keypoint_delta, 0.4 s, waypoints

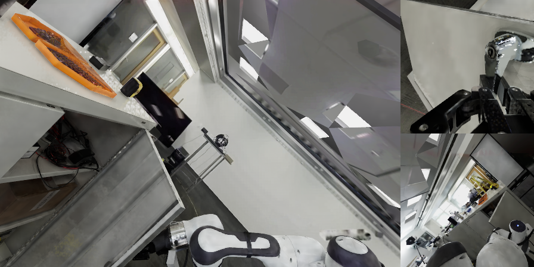R 136 492 589, -54 81 -23, -64 -57 -51, 16. Camera 159, 6 6 100, 69 -72 0

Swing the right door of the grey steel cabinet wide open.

R598507637458469493490487500
